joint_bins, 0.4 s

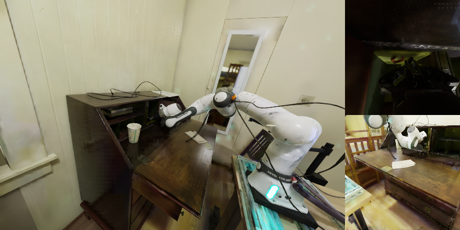R joints -40 75 33 -69 -39 188 -5, 874 -212 27, 82 3 -58, -5 100 -1, 26. Camera 354 587 435, 31 -89 -32, -91 -38 17

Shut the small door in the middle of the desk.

128 128 128 128 128 128 128 75
